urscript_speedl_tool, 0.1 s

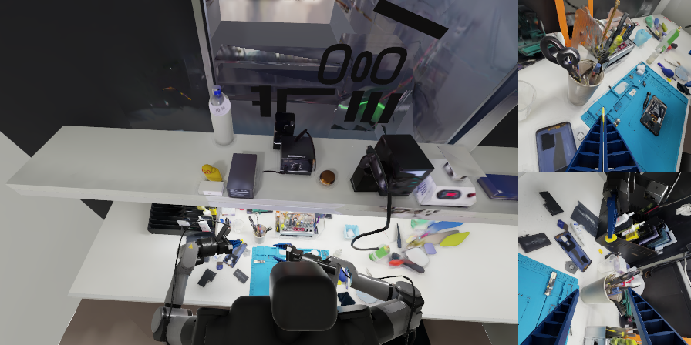R 88 1076 381, -80 42 43, -4 -75 66, 59. L -95 1116 443, 79 48 37, 57 -38 -73, 1. Camera 1303, 0 77 64, 100 -1 0

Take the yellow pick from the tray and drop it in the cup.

speedl(in_tool([0.000, 0.000, 0.000, 0.00, 0.00, 0.00]), a=5) # right
rq_move(104) # right
speedl(in_tool([-0.013, -0.138, 0.077, 0.20, -0.34, 0.98]), a=5) # left
rq_move(255) # left
